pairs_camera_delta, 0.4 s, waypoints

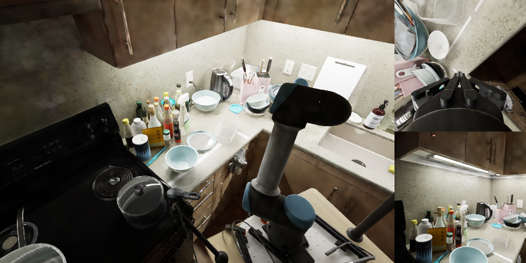R 529 -122 1328, -3 43 90, -5 90 -43, 1. Camera 920, 0 -76 -65

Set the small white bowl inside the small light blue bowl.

position x=+78 y=-22 z=+68 rotation rx=+1.9 ry=+3.5 rz=-0.4 grip=-1
